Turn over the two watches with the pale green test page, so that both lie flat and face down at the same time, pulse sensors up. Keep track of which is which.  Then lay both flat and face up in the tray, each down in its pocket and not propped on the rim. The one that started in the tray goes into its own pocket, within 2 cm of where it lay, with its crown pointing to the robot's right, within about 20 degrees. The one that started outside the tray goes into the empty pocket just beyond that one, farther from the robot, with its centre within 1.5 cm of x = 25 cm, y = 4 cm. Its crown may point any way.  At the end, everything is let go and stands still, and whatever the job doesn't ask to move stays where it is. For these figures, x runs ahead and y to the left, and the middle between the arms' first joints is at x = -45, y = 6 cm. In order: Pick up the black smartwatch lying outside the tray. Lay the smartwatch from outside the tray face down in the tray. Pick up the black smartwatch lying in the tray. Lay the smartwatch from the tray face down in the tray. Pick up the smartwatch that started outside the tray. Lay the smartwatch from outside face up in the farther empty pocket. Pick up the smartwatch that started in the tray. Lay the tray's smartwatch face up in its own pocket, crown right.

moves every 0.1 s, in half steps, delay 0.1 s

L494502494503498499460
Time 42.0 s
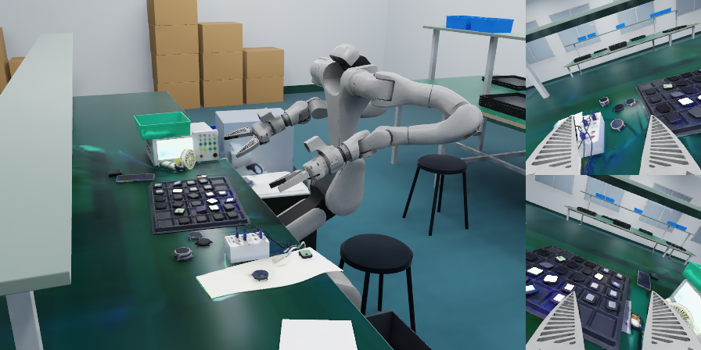C520 R464661774412537469457467584119e624624807 L507660653412536470479527594119e658600650

L488506485503496497460
L483506466506492494460
L478508454509490493475e491552507
L488508440510490489484e495546513
L499510434514488486500
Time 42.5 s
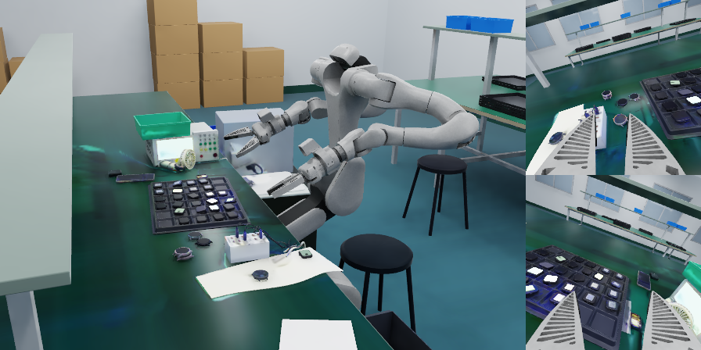C520 R464661774412537469457467584119e624624807 L504664644418547468474520595049e657605652

L528512434516490480500
Re498500512 L551512429516492478500
Re500500513 L577530434521494471500e520454509
L592542435522494468500e514440497
L594564441523496461500
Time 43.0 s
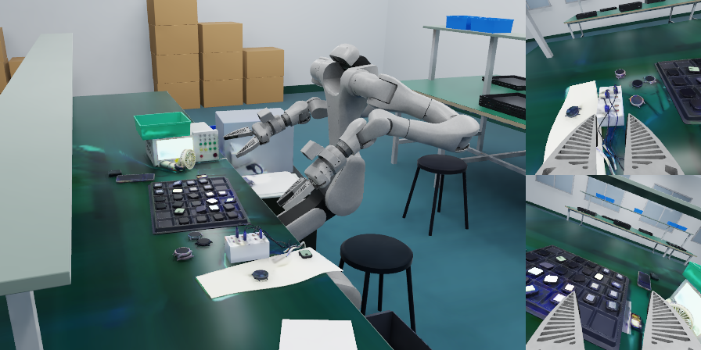C520 R464661774412536469457467584119e624624808 L518668628431566472471511595049e658603652

L593580444526496458500
L568582453523496461500
L547580460521496465500
L524560470513498475500
L511542481508498484500
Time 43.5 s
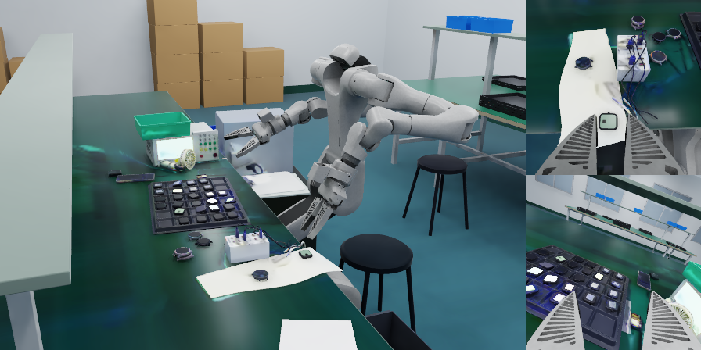C520 R464661774412537469457467584119e624624808 L533687617455588485469501595049e651592641

L505522493505500491500
L503508497e489486490
L503502503
hold
hold
